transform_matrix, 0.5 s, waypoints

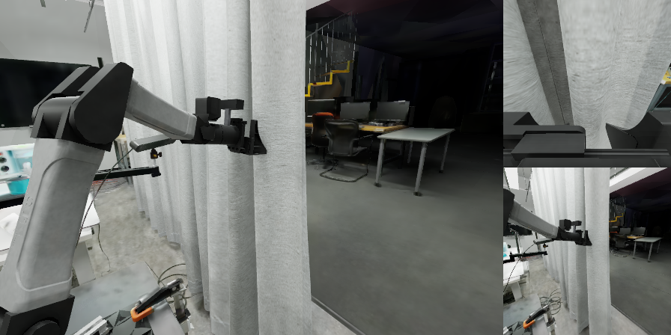R 563 212 272, 99 -1 -15, -1 -100 0, 74. Camera 102 -332 408, 61 75 -26, 77 -64 -3
matrix: 0.149 -0.011 0.989 0.563 -0.005 -1.000 -0.010 0.212 0.989 -0.003 -0.149 0.272; gripper: 0.074

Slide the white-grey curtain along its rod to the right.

matrix: 0.184 -0.002 0.983 0.578 0.012 -1.000 -0.004 0.210 0.983 0.013 -0.184 0.261; gripper: 0.068
